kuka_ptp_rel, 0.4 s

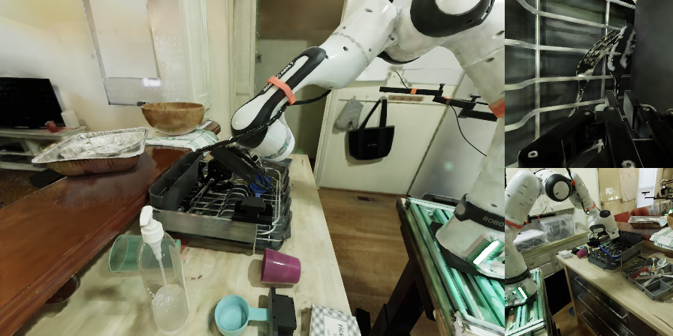R joints -9 43 27 -106 37 180 34, 743 179 106, 51 37 -78, 74 27 61, 11. Camera 385 610 458, 36 -82 -44, -91 -41 3

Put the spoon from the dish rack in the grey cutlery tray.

PTP_REL {A1 0.15, A2 1.68, A3 -0.05, A4 1.01, A5 -0.46, A6 0.38, A7 -0.40}
GRIP(12.0)
